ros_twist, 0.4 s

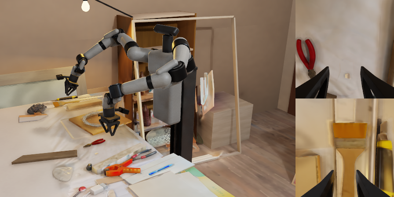R 395 -586 83, 40 -16 -90, -17 -98 9, 29. L 468 99 87, 0 0 -100, -7 100 0, 44. Base. Camera 1193 1409 805, -55 -76 -34, -81 59 0

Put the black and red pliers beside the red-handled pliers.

right_twist: {linear: {x: 0.000, y: 0.000, z: 0.000}, angular: {x: 0.00, y: 0.00, z: 0.00}}
right_gripper: {position: 0.029}
left_twist: {linear: {x: -0.115, y: 0.234, z: 0.002}, angular: {x: 0.02, y: -0.02, z: -0.04}}
left_gripper: {position: 0.049}
cmd_vel: {linear: {x: 0.000, y: 0.000}, angular: {z: 0.000}}
